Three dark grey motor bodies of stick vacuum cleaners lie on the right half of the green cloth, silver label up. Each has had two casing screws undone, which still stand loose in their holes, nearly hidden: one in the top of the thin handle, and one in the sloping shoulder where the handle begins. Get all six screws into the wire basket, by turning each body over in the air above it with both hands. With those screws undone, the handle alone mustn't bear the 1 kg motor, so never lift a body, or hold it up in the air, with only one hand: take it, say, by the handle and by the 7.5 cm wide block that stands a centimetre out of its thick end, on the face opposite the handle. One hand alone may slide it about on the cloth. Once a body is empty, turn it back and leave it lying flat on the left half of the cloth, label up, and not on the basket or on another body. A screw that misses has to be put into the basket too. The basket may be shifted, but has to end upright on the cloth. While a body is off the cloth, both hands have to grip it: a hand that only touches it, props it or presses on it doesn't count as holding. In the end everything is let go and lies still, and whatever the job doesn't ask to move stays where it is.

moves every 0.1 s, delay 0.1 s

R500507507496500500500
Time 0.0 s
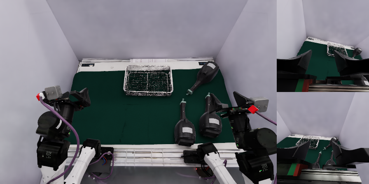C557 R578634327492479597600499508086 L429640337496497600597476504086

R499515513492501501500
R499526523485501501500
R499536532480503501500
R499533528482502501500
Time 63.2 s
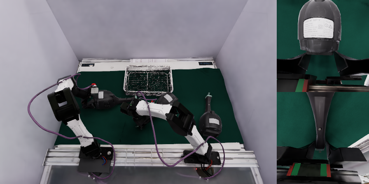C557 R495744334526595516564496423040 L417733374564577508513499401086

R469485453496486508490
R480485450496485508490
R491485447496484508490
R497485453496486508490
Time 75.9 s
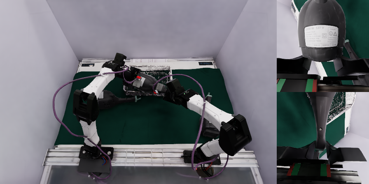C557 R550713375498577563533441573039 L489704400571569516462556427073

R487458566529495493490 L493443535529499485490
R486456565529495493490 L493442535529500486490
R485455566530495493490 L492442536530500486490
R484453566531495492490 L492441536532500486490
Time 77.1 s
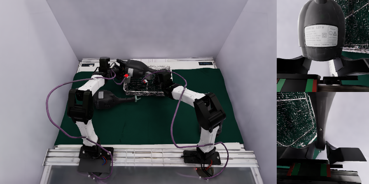C557 R537709416495540591509409541039 L471703425575539554485589456073

R491427537541499493490 L503426523545507488490
R493430525535499495490 L506426515540507491490
R493425520536499496490 L504421511541506492490
R494432511530499497490 L506426506535506494490
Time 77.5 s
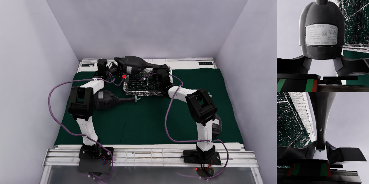C557 R535704426496521598503402521039 L470699431577523560491596474073

R493428511532499497490 L504424506538505494490
R491427509534498497490 L503423504540504494490
R490421508537497496490 L501419503544503494490
R490430503531496498490 L501425500539503495490
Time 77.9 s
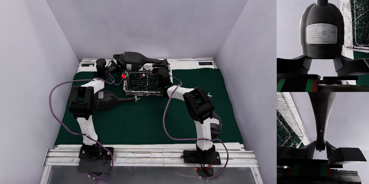C557 R535695431497502600499400502039 L469692434578509562495600491073

R491426499533496497490 L502421496541503495490
R491434496527495498490 L503427493535503497490
R490428496531494498490 L501422492539502496490
R489424495533493497490 L501418490541502496490
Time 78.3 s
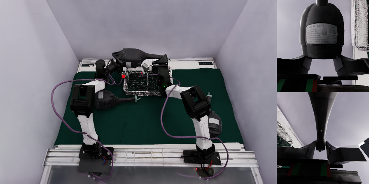C557 R535686433498484599496401484039 L469685436578496563498600509073

R490430495530493498490 L502424490538502497490
R490426492532493497490 L502418488541501497490
R490434488527493499490 L502422488536501497490
R490438487524493499490 L502426488533501498490
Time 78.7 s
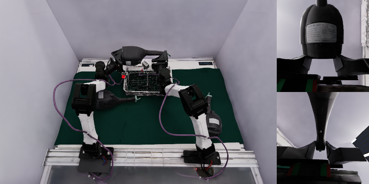C557 R535680436497471596493405471039 L469681436577487562500598521073

R490433485527492498490 L502421485536501497490
R489440486524492498490 L502427486533501498490
R489435486528491498490 L502423484537500497490
R489443484524492498490 L502430483533500498490
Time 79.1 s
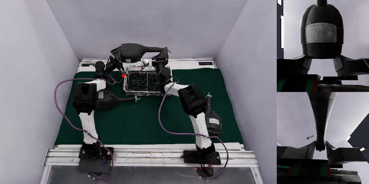C557 R534673436496461592492408461039 L469675437577479560501595532073

R489439483526491497490 L501427481536500497490
R490439482527491496490 L502427479536500497490
R490443482524491497490 L502431480534500497490
R489443481524491496490 L502431477534500497490
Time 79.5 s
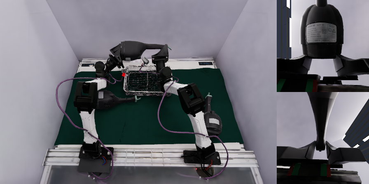C557 R534666437494449586491414449039 L468669437576470557502590544073

R490447480522492496490 L502435476532500498490
R490449480522492496490 L502436476532499498490
R490455481519492497490 L502441477529500498490
R490460481516492497490 L503446478526500498490
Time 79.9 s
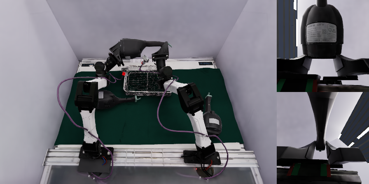C557 R534662436493442581491419442039 L468665436576465555503586551073

R490464482514492497490 L503450479523500499490
R490467483512492497490 L502452479522500499490
R489468484512492497490 L502452480522500499490
R489468484512492497490 L502453480522500499490
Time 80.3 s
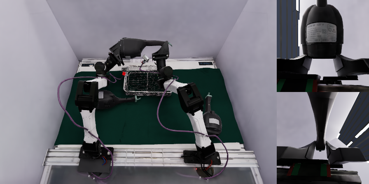C557 R534660435493440579490421439039 L469663436576463553503584554073

R489470485511493498490 L502455480521500499490
R488475487508493498490 L500461481518499499490
R487484491504493498490 L499470484514499498490
R487491495501494498490 L499477487511499499490
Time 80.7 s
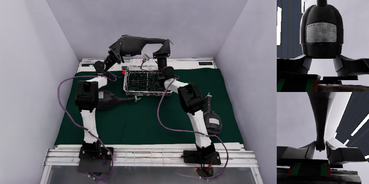C557 R535654433492433574491427432039 L469658434576458549503579561073

R487494497499494498490 L499480489509499499490
R488496499498495498490 L499483491507499499490
R488499501497496499490 L499485492506499499490
R489502502496496499490 L499488494505499499490
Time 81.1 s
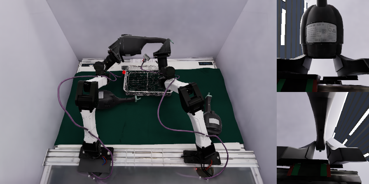C557 R535651431490430571492430430039 L469655432576456547504576565073

R490506504495497499490 L500491496504499500490
R490508505495497499490 L500493497
R491511506495498499490 L500495498
R492512506495499499490 L501497498
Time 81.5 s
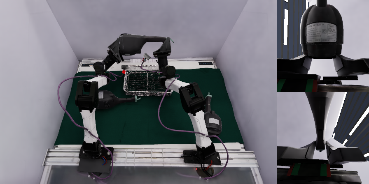C557 R534649431489430571494430429040 L469654432576454547504574567073

R492513505495499498490 L501497498
R492512505496500498490 L501497498
R492512505496500498490 L501497498
R492512504496500498490 L501497498
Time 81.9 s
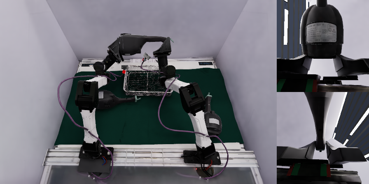C557 R534650431489430571495429430040 L469654432575454547504574567073

R493512504496500498490 L501497498
R492512504496501497490 L501497498
R493512504496501497490 L501497498
R493512504496501497490 L501497498
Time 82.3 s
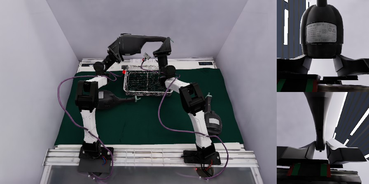C557 R534649431488431571495429430039 L469654432575454547504574567073

R493512504496501497490 L501497498
R493512504497501497490 L501497498
R493512504497501497490 L501498498
R492513504495501497490 L500498498498500500490
R491513504493500497490 L499499497496499500490
R489515505489499497490 L497500496492499500490
R486517505485499497490 L495503495489498500490
R483521506480498497490 L492508493484497500490
R481526507477498497490 L490513493480496500490
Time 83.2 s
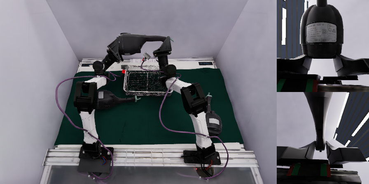C557 R533647430486437576496423436039 L468651429575458551503579561073

R479533507472497497490 L487519491475495500490
R478538506470497497490 L486523490473495500490
R477543503468496497490 L486528487471495500490
R477546500467496497490 L486531485470495500490
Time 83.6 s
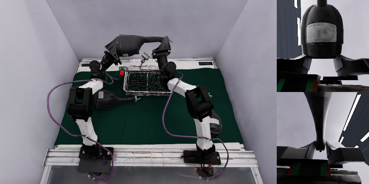C557 R530649429483452586499413452039 L465652425573468561501589545073

R477549496467496496490 L486535482469495500490
R478552493467496496490 L486537480469494499490
R478554489468496495490 L486539477470494499490
R478555486468496495490 L487541475470494499490
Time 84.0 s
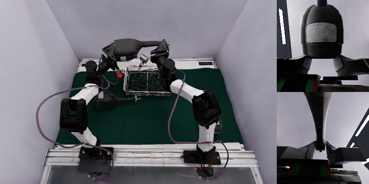C557 R526655424477481596499402480039 L461658416569488572500599517073

R478556482469496495490 L487543473470494498490
R479557479469496494490 L487543471471494498490
R479557475470495494490 L487545468471494498490
R480557473470495494490 L487545467472494498490
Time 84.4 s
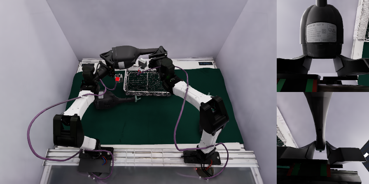C557 R522664415473508596498400508039 L458665404565507575502599489073

R480556471471495494490 L488544466473494498490
R481556470472495494490 L489544466473494498490
R484546479480496495490 L491536477480495499490
R484543479481495495490 L491534478481495499490
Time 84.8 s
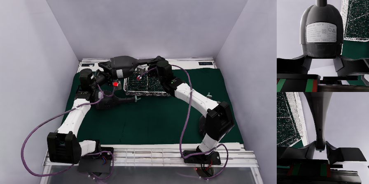C557 R520674406471531591495405531039 L456673392563523574505594467073

R483541479481494494490 L491534477482495498490
R484536484484494495490 L492530481485495498490
R483535481483493495490 L492530478484494497490
R483534480483493495490 L492529477483494497490
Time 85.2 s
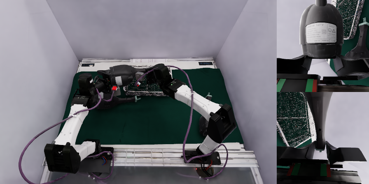C557 R518684396469549581492413549039 L454681381561537570507586449073

R484528484486493495490 L493524483486495497490
R483528483485493495490 L492525481485495497490
R482530482485492495490 L491527480485494496490
R483527486487492495490 L492525484487494497490
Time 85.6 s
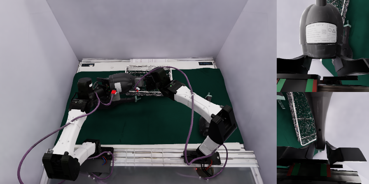C557 R517690388469562572489422562039 L453686373560546566510577437073

R482530483485492495490 L490529482485494496490
R481532482484492495490 L490531481484494496490
R482528487486492496490 L491528487486495496490
R481534485484491496490 L490532484484494496490
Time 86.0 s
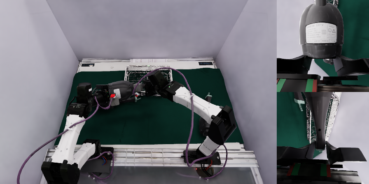C557 R516696378469573561485433573039 L452692362559555560514566426073

R479539484482491496490 L489536483482494496490
R480536489485492496490 L490533487484494495490
R478542488483491496490 L490536483481493494490
R478547487481491496490 L491538480479493493490
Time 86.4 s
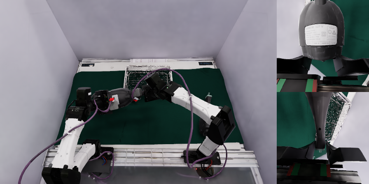C557 R514703369469583546481447583040 L449700353557564552517553417073

R480543493484491496490 L493533485482494493490
R479546491482491496490 L492536483480493492490
R479549488480490495490 L492539481478492492490
R480543492484491496490 L494534486481493492490
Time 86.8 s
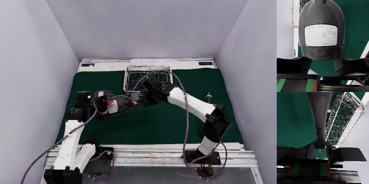C557 R512710363471590533477460589039 L448706346557569545521540411073

R478549491481490496490 L493538484480493492490
R477552489480490497490 L492540484478492491490
R479547493482490497490 L493536488481493491490
R477554494481490497490 L492540490480493491490
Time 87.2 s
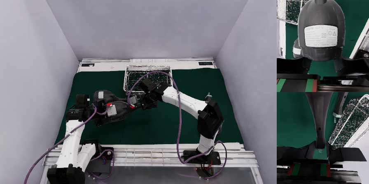C557 R509719359473595517473475593039 L445715340556575536526526407073

R476556494480490497490 L491543491479493490490
R478548497484491498490 L494536494483493490490
R477549497484491499490 L494536495484493490490
R479547498485490500490 L495533495485493490490
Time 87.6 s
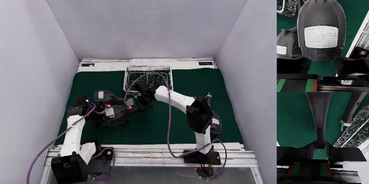C557 R505729357476597504470488595039 L441724337555578528529513405073

R481539500488491500490 L496526498488493490490
R480540501489491501490 L497527498489493490490
R481539500489491501490 L498526497490493489490
R484534500491491502490 L499521498491493490490
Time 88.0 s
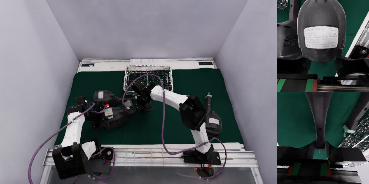C557 R502734358478597499469494595039 L438729338555580524530508405073

R484535498490491502490 L501521496491494489490
R486534497490491502490 L502520495491493489490
R485531496491492502490 L500518497491494489490
R485529496491493502490 L499516498492495490490
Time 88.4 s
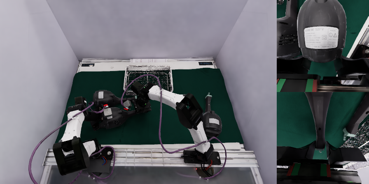C557 R500737358478597497469496595039 L436732338555580522531505405073

R486526494492494502490 L499513499492496490490
R486523495493494502490 L498509500493496490490
R486523496493494502490 L498507501493496490490
R486523497494494503490 L497505502493496490490
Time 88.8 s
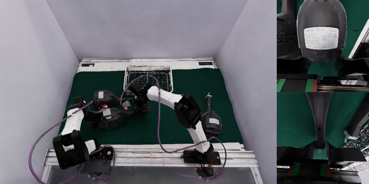C557 R499738357478598496471498596039 L434735339556580520528504404073

R487522499494494503490 L499502501493495490490
R488523498494493502490 L502502498493495490490
R489523498494492502490 L504502496493494490490
R490523498494492502490 L505502495492493490490
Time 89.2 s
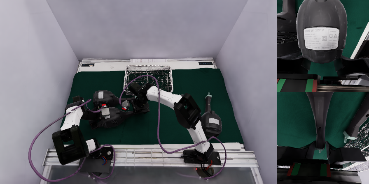C557 R498738357477597496473497596039 L433735341556580519526505404073

R490524498494492502490 L505502495492493489490
R490524498494492502490 L504502495492493489490
R490524498494492502490 L504502495492492489490
R490524498494492502490 L505502494492493489490
R491524498494491502490 L506502494492493489490
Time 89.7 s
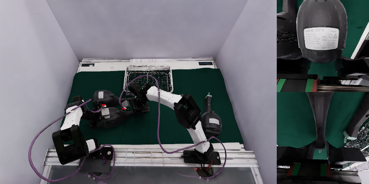C557 R498738357477597497473497596039 L433735341556580520525506403073

R491524498494491502490 L506502494492493489490
R491524498494491501490 L506502494492493489490
R491524498494491501490 L506502494492493489490
R491524498494491502490 L506502494492492489490
R491524498494491501490 L506502494492493489490
R500500500500500500490 L500500500500500500490
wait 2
R500502501 L499503498497497498490
R499505502500497500490 L499506496494496497490
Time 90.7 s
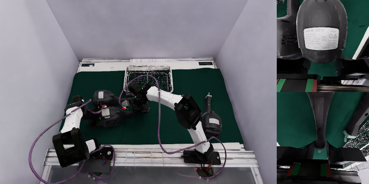C557 R498736356477597497476497597039 L433733342555581523522512403073

R499506502500497500490 L499507495493496497490
R499506503500496500490 L499507495493496497490
R499506503500496500490 L499507495493495497490
R499511503499496501490 L499508496489495497490
R498515504498497501490 L498508496486495498490
R498515504498496501490 L498509496486495498490
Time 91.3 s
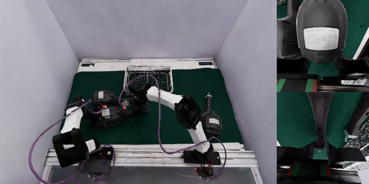C557 R499737356478597497478498598039 L433733343555581521520512403073

R497518505498496502490 L498510495484494498490
R496521505498495502490 L497512492482492499490
R495523505497494502490 L497512491480492499490
R494522506498493503490 L496512489481490499490
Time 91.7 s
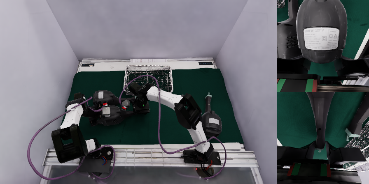C557 R500737356479598496482500598039 L433732346554582518516511402073

R493524507498492503490 L495513486479489499490
R492527506497492503490 L494514484477488500490
R491527506497491503490 L494514484477488500490
R491528506497491504490 L494515481477487500490
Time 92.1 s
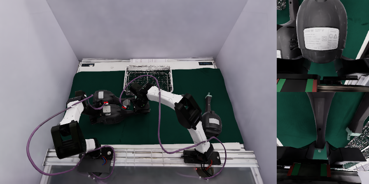C557 R500737356479598496484500599039 L434732348554583516513510401073

R490528506498490504490 L493515478477486499490
R490527506498490504490 L493515478477485499490
R490527507498490504490 L493514478477485499490
R490526507498490504490 L494514478478485499490
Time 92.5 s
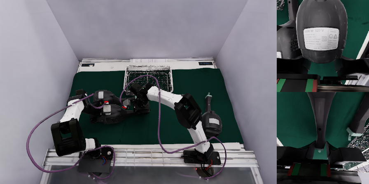C557 R500738355479598496484501599039 L433732348554583514512509401073

R490526507499490504490 L494513478478485499490
R491526507499490503490 L494513478478484499490
R491526507499490503490 L494513478478484498490
R491526507499490503490 L495513478478484498490
